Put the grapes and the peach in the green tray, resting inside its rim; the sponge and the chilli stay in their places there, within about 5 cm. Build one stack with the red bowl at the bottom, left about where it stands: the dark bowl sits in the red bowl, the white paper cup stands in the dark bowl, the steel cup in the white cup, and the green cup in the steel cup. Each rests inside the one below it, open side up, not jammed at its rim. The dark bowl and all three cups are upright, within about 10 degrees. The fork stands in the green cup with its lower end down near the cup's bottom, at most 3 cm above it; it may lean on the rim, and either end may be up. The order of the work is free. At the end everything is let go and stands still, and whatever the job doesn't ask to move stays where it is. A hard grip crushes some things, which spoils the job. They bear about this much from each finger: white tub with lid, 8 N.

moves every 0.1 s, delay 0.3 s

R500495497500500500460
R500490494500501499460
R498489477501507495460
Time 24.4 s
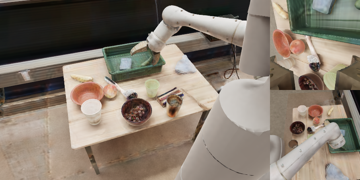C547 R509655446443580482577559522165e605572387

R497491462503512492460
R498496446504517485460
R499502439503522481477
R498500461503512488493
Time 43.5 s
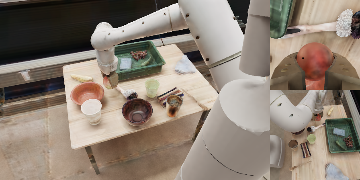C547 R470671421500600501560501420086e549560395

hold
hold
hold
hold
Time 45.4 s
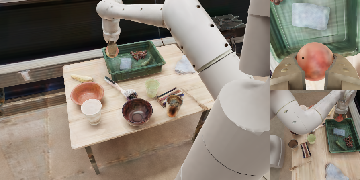C547 R469659473493599512505513401086e541572401

R497540515502507500490
R498536508501503499490
R498529503
R498525501
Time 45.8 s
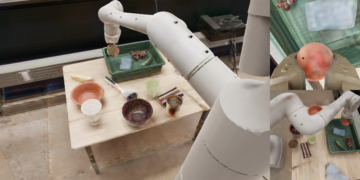C547 R469671489494598518485517403086e532588405

R498516500
R498510500
R498504500
R498502500
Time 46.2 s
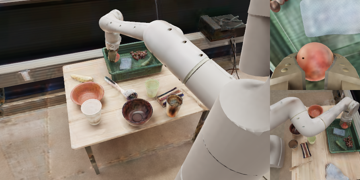C547 R469682490495598518483517403086e530595406

R498501500
R498501500
R498501500
R498501501
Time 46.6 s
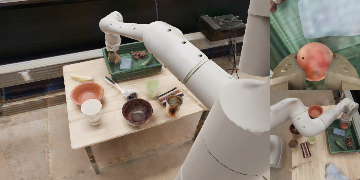C547 R469684490495598518483517403086e530596406

hold
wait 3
R500500500500500500514
R500500500500500500513
R500494500500500500509
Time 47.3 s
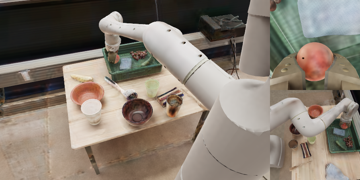C547 R468684490495598519483518403086e529596406

R500489500
R500475500
R500466500
R500464498
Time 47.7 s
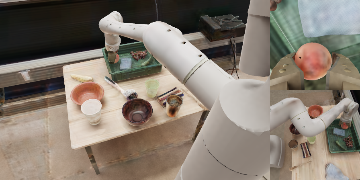C547 R468683490495598519483518403097e529595406

R501467496
R508473480
R516478467498500500500
R525480454495500500500
